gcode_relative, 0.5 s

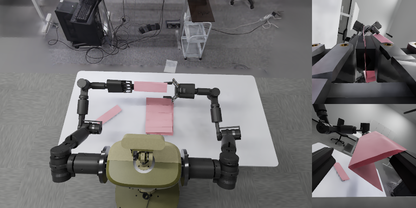R 492 -85 364, -1 100 1, 88 0 47, 76. L 520 81 342, 1 -100 -1, 28 0 96, 1. Camera -142 -41 1379, 46 0 -89, 4 -100 2

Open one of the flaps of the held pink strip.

T1 G91 G1 X-0.6 Y-0.5 Z24.2 A0.2 B11.8 C0.3 S77.3
T2 G91 G1 X7.5 Y0.1 Z-2.0 A0.2 B11.9 C0.4 S0.0
